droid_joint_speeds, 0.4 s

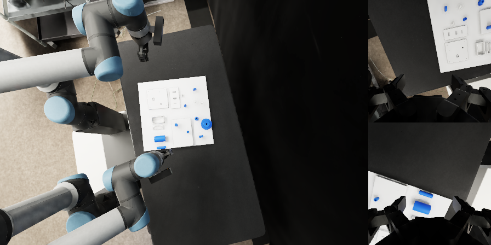R joints -172 -96 129 -124 -90 87, 366 -63 147, 2 1 -100, -98 -20 -2, 85. L joints -180 -95 103 -98 -90 20, 449 386 309, 1 1 -100, -34 -94 -1, 85. Camera 500 -19 1081, 2 9 -100, 97 -25 0

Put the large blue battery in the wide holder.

[0.08, 0.11, 0.01, -0.12, -0.01, 0.19, 0.00, 0.05, 0.07, -0.06, -0.01, 0.00, -0.01, 0.00]
